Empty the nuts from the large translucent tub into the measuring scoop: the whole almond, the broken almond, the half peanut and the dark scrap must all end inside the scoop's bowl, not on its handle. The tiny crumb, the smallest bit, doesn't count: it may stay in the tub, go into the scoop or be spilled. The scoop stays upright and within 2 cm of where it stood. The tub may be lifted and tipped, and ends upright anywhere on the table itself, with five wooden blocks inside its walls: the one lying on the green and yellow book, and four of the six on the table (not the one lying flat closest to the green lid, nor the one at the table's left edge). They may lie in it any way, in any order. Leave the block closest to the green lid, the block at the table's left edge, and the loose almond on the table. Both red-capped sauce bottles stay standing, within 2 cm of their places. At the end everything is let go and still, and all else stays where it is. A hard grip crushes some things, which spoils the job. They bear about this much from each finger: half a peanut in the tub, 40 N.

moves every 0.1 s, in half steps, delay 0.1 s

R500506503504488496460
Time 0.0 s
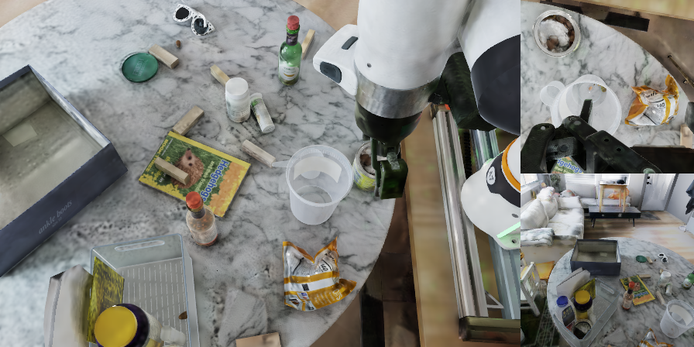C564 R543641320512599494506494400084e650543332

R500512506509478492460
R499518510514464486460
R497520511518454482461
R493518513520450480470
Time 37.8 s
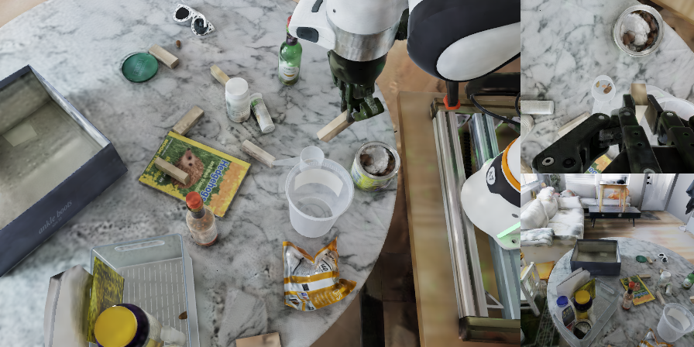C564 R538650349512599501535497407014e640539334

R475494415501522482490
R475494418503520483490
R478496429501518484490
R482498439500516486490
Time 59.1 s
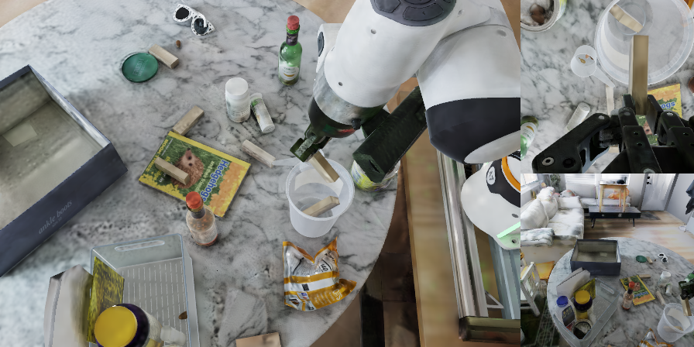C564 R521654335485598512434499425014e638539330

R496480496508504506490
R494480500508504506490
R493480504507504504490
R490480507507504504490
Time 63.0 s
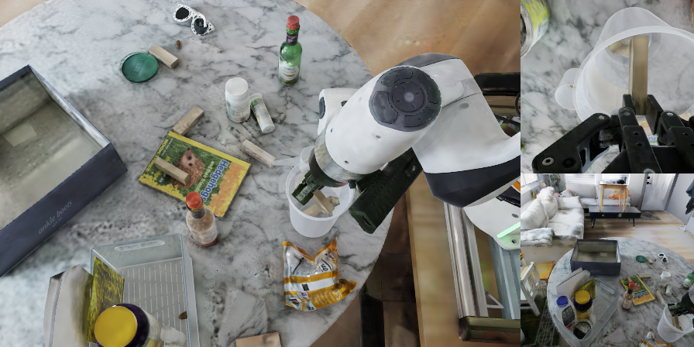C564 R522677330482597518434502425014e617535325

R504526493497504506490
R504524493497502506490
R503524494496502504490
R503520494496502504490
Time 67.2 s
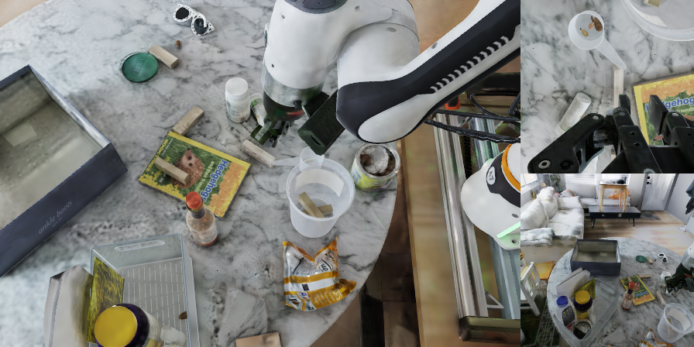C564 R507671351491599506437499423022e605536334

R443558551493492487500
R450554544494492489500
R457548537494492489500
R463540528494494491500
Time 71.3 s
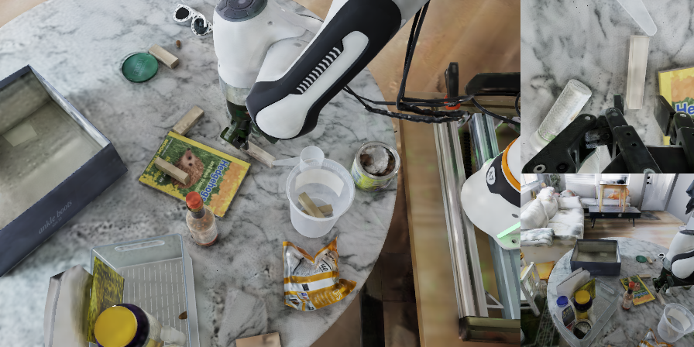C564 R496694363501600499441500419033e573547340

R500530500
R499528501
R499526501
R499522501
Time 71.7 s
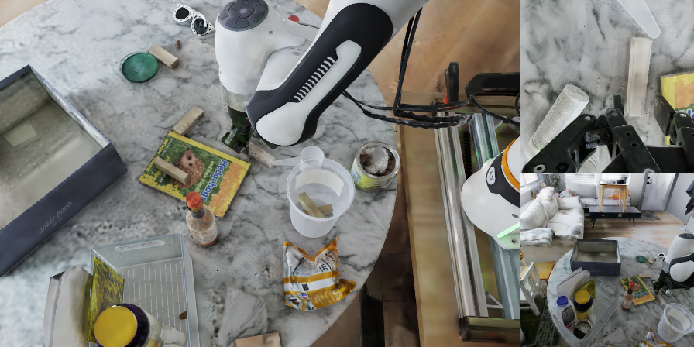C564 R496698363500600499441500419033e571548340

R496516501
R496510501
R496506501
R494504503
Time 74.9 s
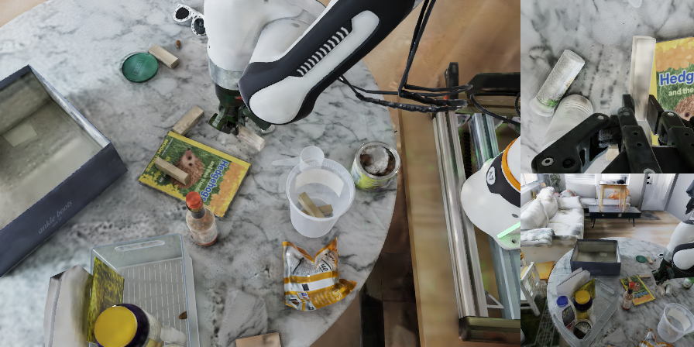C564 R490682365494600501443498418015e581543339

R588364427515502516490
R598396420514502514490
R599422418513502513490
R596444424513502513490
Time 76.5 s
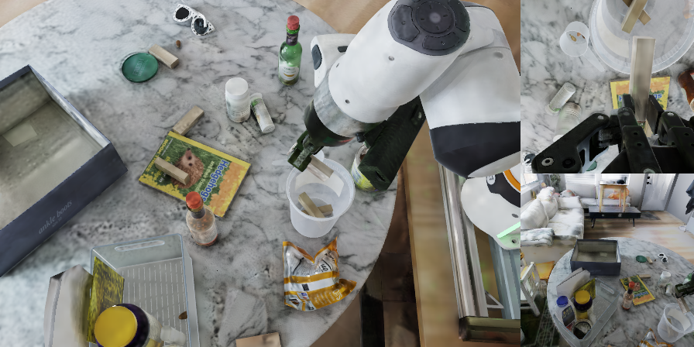C564 R517656334475596516445500416015e636538327

R520496483503504506490
R518496485503504506490
R514496489503504506490
R511498492
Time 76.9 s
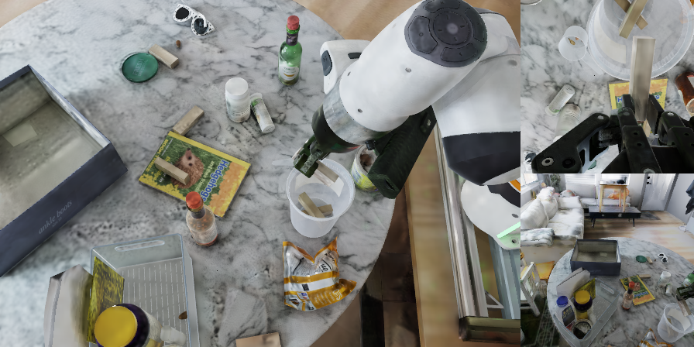C564 R519655332474595517445500416015e639539327

R509498494
R507500496
R506500497
R506500497
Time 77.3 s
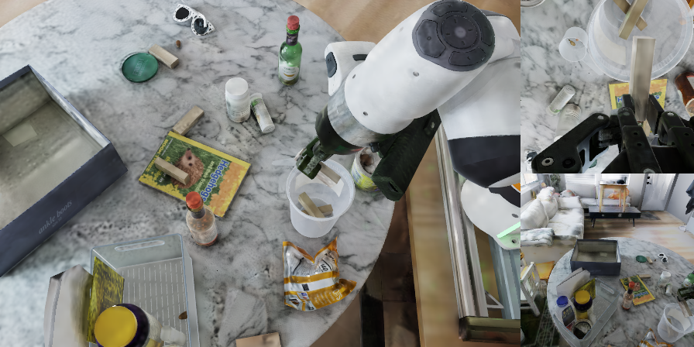C564 R520655332473595517445500417015e641540327

R503498497
R503498497
hold
hold
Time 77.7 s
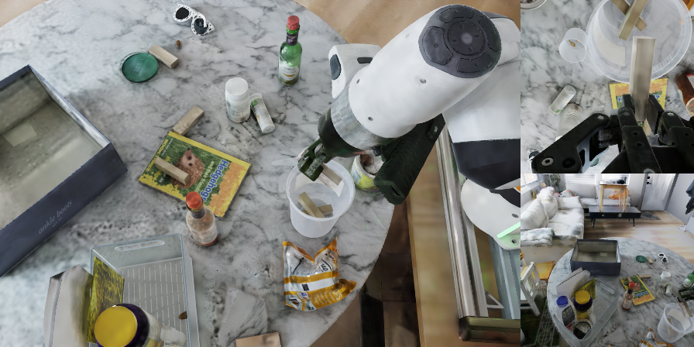C564 R520655331472594518444499417015e641540327

hold
hold
hold
hold
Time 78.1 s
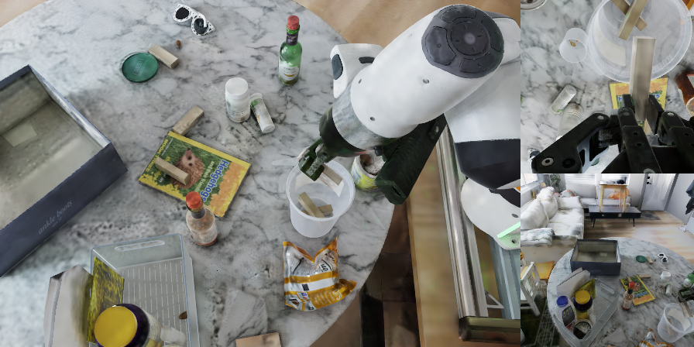C564 R520655331472594518444499417015e642540327

hold
hold
R506522492
R513542482501498501490
R513568482
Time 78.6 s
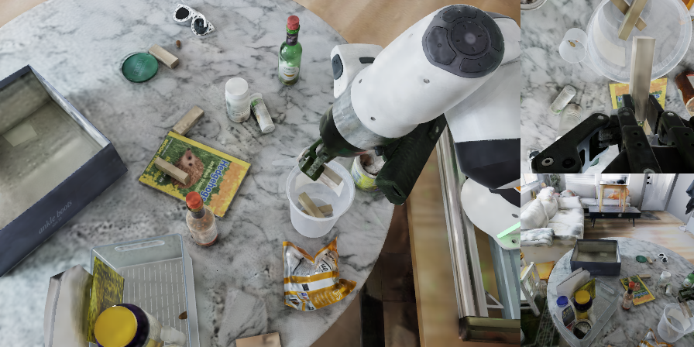C564 R521656331471594518444499417015e641540327

R511586486
R504568496
R499566504
R493560507
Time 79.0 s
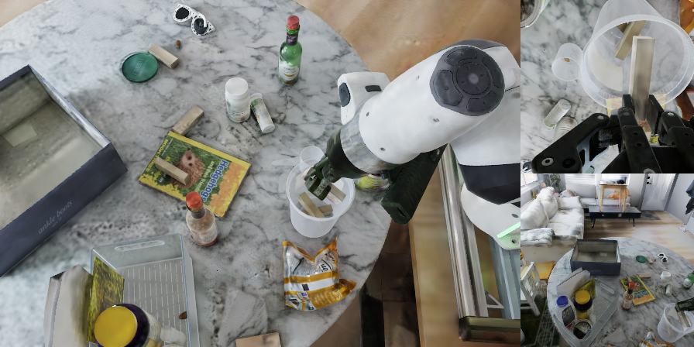C564 R523665328470594518445499416015e636538325

R491560506
R494550506
R494544503
R494536503
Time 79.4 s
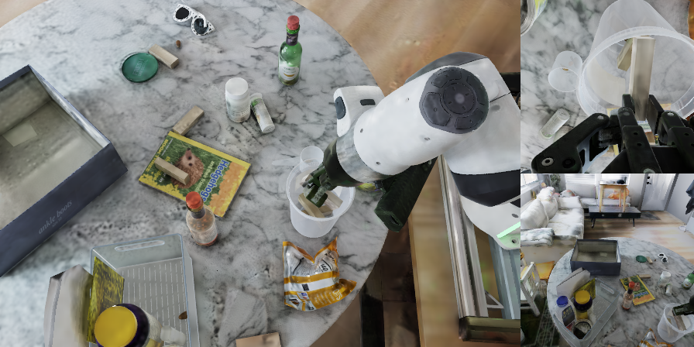C564 R523672329470594518445499416015e626537322

R492532503
R492530503
R492528503
R490526501
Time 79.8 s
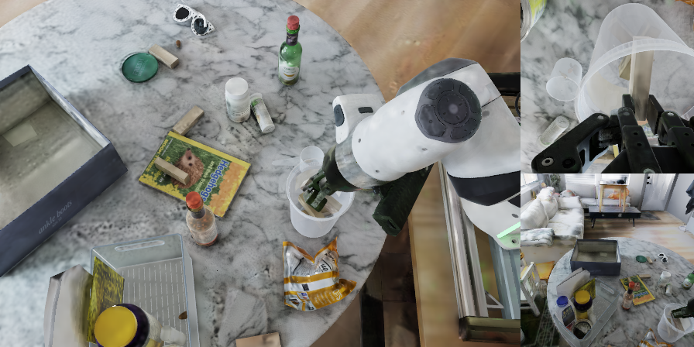C564 R523677329470594519445499416015e621536320

R489524503e448498504
R487520501e452498508
R484514501
R483508500
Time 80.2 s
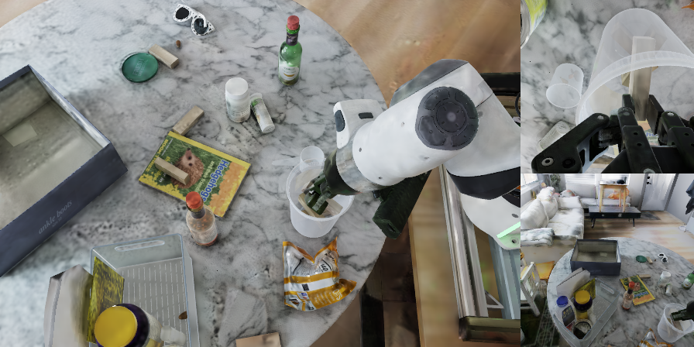C564 R524680329471594519445500416015e616536319

R483504500
R483502500
R484502501
R487502501
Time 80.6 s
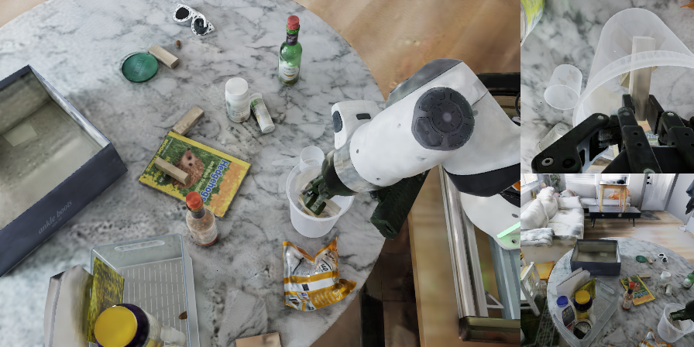C564 R523680329471594519445499417015e615536320

R492504500
R497502500
hold
hold
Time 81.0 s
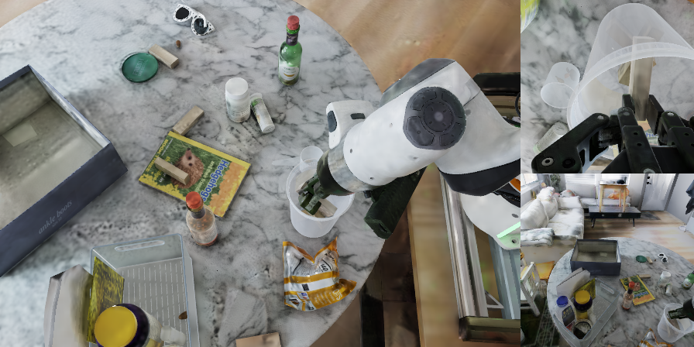C564 R522680329471594518444499417015e612536320

hold
hold
R501498501500500500514
R501498501500500500507
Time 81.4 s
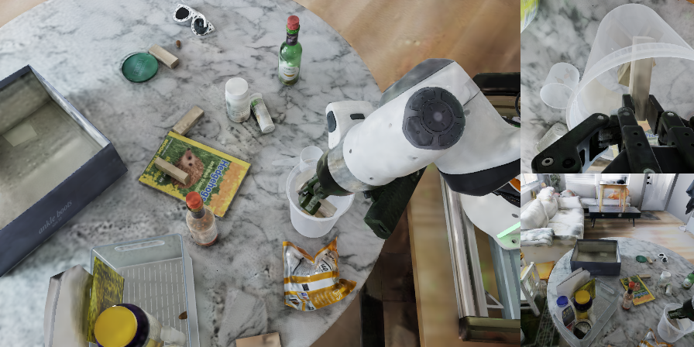C564 R522681329471594518444499417015e612536321

R501498501500500500507
R501496501
R501464501
R501432499
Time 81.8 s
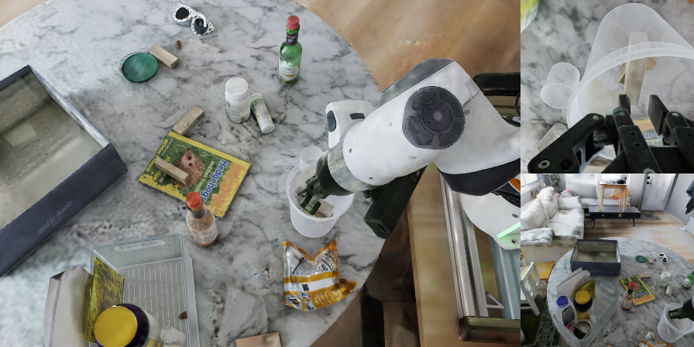C564 R522680329471594518444499417022e614536321

R503400500
R506380500506496500500
R482404510503496497500
R456438518499496493500
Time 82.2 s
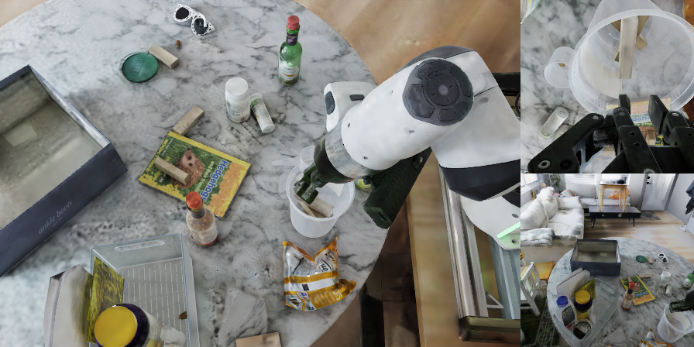C564 R519668329471594518443498418022e625536325

R448472524497496489500
R433506527494496483500
R422530524493496479500
R412542525493496479500
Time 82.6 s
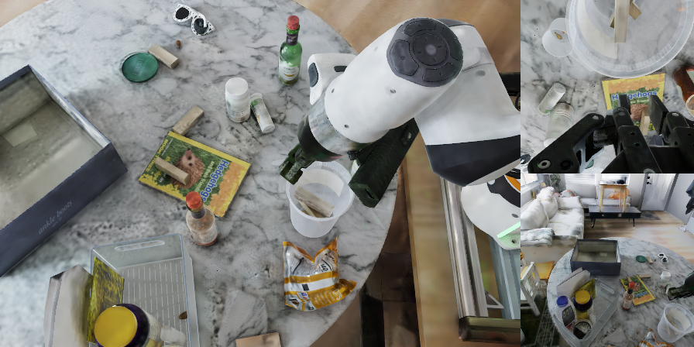C564 R512661333471594516444497417022e626536328

R432540517494496480500
R429542517494496480500
R426540517494496480500
R416540521493494482500
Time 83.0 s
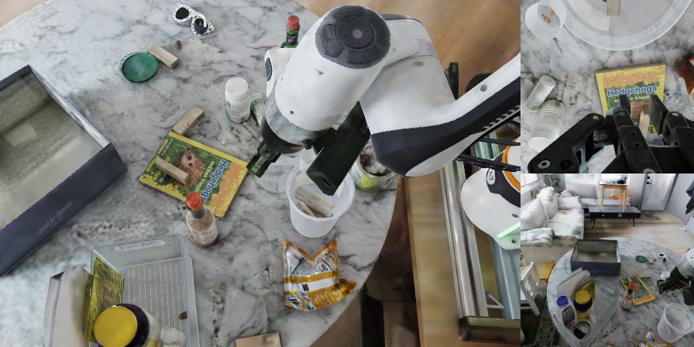C564 R501665336476596513444497417022e610535331

R435532514496496484500
R431536515494496483500
R428538515494496483500
R416538518493494482500
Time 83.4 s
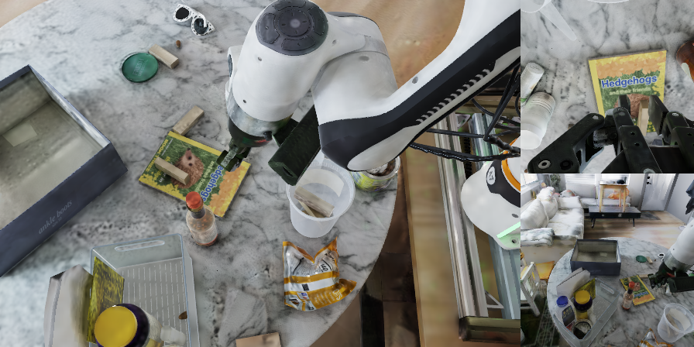C564 R491668340481598510444498417022e597537332

R435532514496494484500
R431534515494494483500
R428536518493496484500
R418538522492496483500
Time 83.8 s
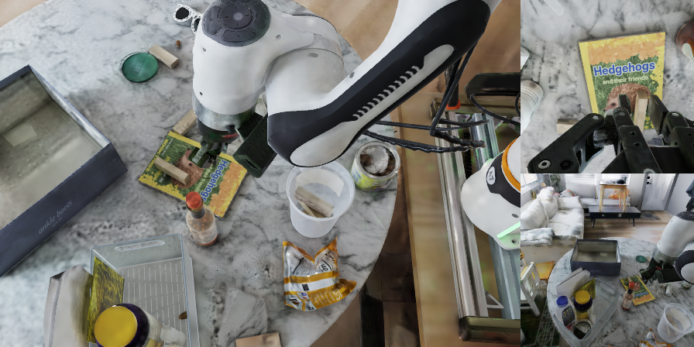C564 R481672343485599508445499416022e585541334

R436532518493496484500
R431536518493496484500
R431536515493494484500
R429534514490494484500
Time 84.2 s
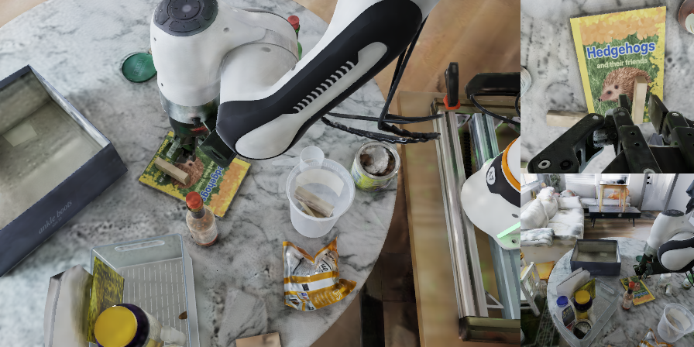C564 R471675346490599506446499416022e575545335

R435532511492496486500
R442530507492496486500e434548507
R452526503492496489500
R460522500492496489500
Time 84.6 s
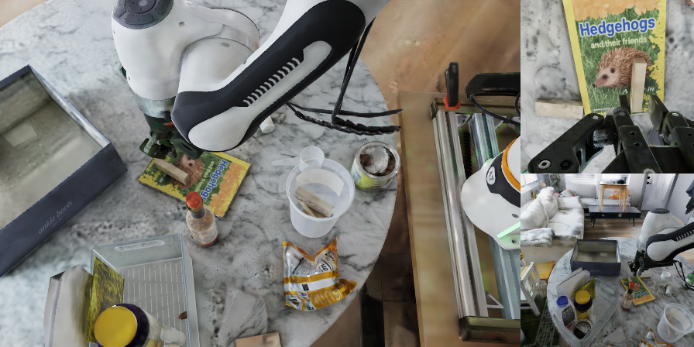C564 R462678350494600503446500416022e566551337

R469518497493496490500
R475516494496496490500
R480514494494496491500
R482514496494496491500
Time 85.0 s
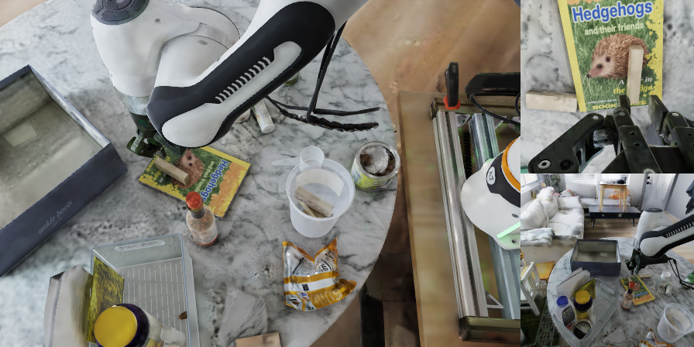C564 R457680351496600502446499416022e562555338

R483514494494496491500
R486514494494496491500
R492512494494496491500
R496510493496496493500
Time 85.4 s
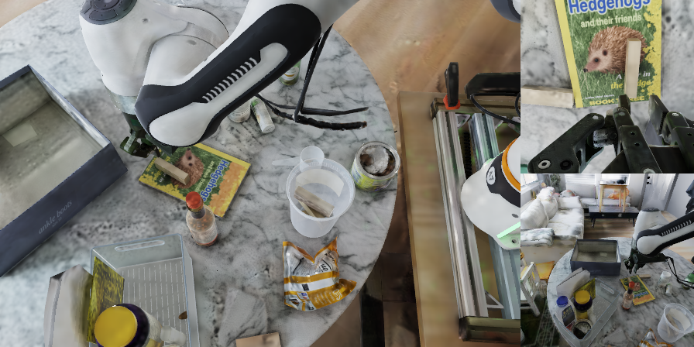C564 R454680351497600501446499416022e559557338

R501508493496496493500
R503508492496496493500
R506506492496496493500
R506506492496496493500
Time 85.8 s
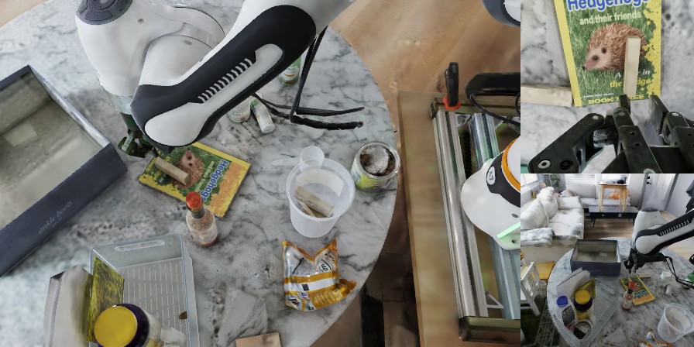C564 R454681352497600501446500416022e558558338

R501506493496496496500
R500504494
R499504496
hold
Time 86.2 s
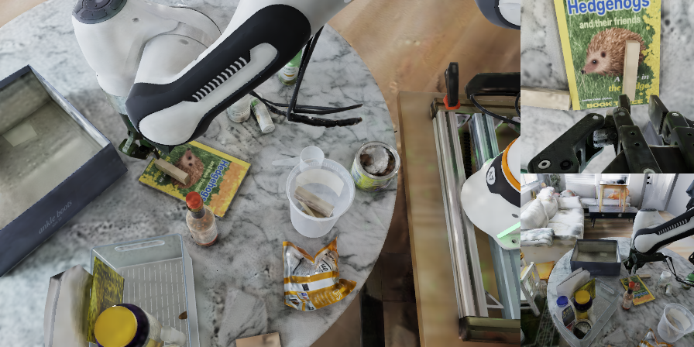C564 R454681351500600500448499415022e558558338

hold
hold
R500524500500500500510
R500546500500500500510
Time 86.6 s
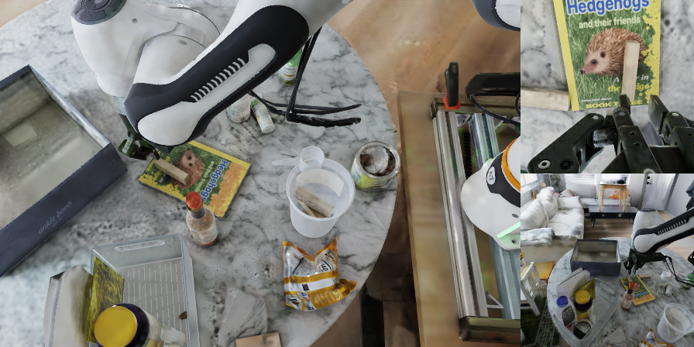C564 R454682351500600499448499415023e557559338

R499548501500500500508
R493554501
R489550503
R487542501
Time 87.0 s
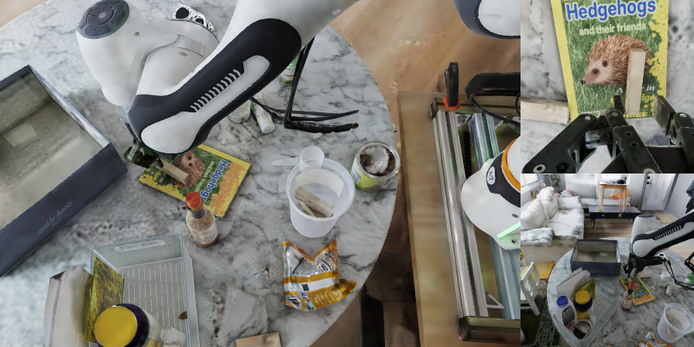C564 R455688351502600499448500415033e555561339

R487528501500500506500
R487514501501500507500
R487504501501500507500
R489500503501500507500
